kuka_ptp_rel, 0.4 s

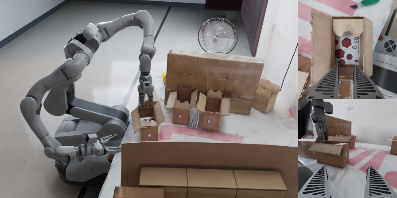R joints -114 -20 26 -95 36 40 59, 225 -309 106, 81 55 -17, 56 -83 0, 119. L joints -62 19 114 -111 -125 61 19, 354 -23 172, 3 -8 -100, -97 -25 -1, 44. Camera 535 -1546 1286, -9 82 -56, 99 11 0

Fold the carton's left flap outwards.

L: PTP_REL {A1 -0.15, A2 0.36, A3 0.03, A4 -0.17, A5 -0.13, A6 0.36, A7 -0.02}
L: GRIP(45.5)
